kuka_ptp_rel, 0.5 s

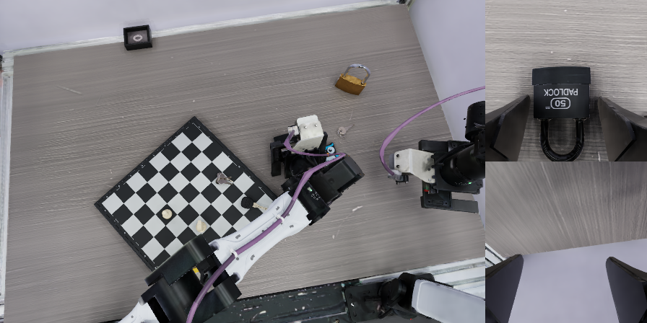R joints -25 86 61 -65 4 -100, 213 -454 94, -3 -7 -100, 97 -26 -1, 86. L joints -64 145 113 -22 -54 -47, 365 -151 25, 88 6 -48, 6 -100 -1, 68. Camera 152 0 755, 26 -4 -96, -16 -99 0

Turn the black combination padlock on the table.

R: GRIP(86.6)
L: PTP_REL {A1 0.07, A2 0.01, A3 -0.46, A4 0.40, A5 0.11, A6 0.22}
L: GRIP(67.9)
